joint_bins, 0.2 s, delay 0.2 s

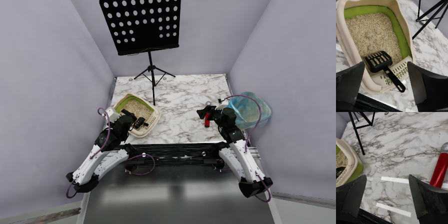R joints 14 31 35 -22 -7 22, 239 -206 233, 88 36 -31, 22 -89 -41, 84. L joints -41 32 52 -62 -49 -63, 186 290 256, 87 25 -43, 45 -78 44, 84. Camera -156 27 961, 47 1 -88, -2 -100 -2

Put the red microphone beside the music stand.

124 139 130 119 135 123 229 128 128 128 128 128 128 255
